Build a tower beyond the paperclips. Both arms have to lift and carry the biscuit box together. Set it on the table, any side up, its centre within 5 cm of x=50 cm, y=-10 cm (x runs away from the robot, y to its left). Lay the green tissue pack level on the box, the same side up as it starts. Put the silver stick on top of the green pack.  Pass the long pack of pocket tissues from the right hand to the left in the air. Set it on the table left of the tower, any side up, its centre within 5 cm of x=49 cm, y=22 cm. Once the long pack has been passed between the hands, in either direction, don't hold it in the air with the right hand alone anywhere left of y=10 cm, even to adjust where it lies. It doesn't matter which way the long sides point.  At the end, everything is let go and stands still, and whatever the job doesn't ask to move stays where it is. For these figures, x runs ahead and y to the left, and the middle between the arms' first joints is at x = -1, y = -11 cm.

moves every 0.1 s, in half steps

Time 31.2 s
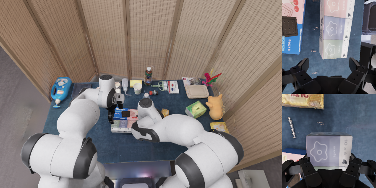C556 R508769361502600502497502400065e552634279 L455755370501597474503474404085e439635283

R460500508494492506490
R462498506496492506490
R462498504496494504490
R462498502496494504490
R464500502494494504490
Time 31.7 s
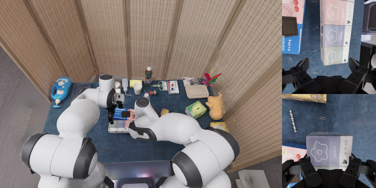C556 R504769362502600502501502400065e550635281 L455755370501597474503474404085e439635283

R464500504494494504490
R470500502494496504490
R474500503494498504490
R478500501494498504490
R482498499494498504490
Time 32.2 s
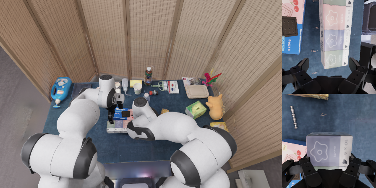C556 R502769363502600503503503400065e548635282 L455755370501597474503474404085e439635283

R484498497494498504490
R484498497494500504490
R484498497494500504490
R486498499494498504490
R492498500
